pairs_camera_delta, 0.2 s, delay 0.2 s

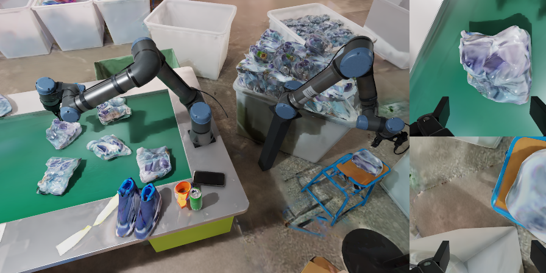R 1061 8 1406, 39 21 89, -52 85 3, 87. L -828 -124 1268, -41 33 85, 72 69 8, 87. Camera 1112, 0 -63 -77

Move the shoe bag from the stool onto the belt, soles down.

R: position x=-74 y=+121 z=-6 rotation rx=+4.0 ry=+9.0 rz=+10.3 grip=+1 | L: position x=+0 y=+0 z=+0 rotation rx=+0.1 ry=+0.0 rz=+0.0 grip=+1
